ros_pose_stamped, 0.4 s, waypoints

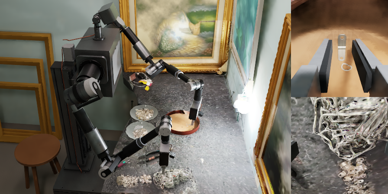R 393 -415 84, -1 0 -100, 0 -100 0, 82. L 552 23 29, -6 2 -100, -22 -97 -1, 18. Camera 422 -1559 1287, -9 82 -56, 99 11 0
right_pose: {position: {x: 0.3932, y: -0.4151, z: 0.0836}, orientation: {x: 1.000, y: 0.002, z: -0.003, w: 0.002}}
right_gripper: {position: 0.0820}
left_pose: {position: {x: 0.5521, y: 0.0231, z: 0.0289}, orientation: {x: -0.993, y: 0.112, z: 0.029, w: 0.008}}
left_gripper: {position: 0.0178}

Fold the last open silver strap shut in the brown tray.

right_pose: {position: {x: 0.3929, y: -0.4151, z: 0.0836}, orientation: {x: 1.000, y: 0.002, z: -0.003, w: 0.002}}
left_pose: {position: {x: 0.5554, y: 0.0224, z: 0.0217}, orientation: {x: -0.993, y: 0.113, z: 0.042, w: 0.007}}
left_gripper: {position: 0.0173}
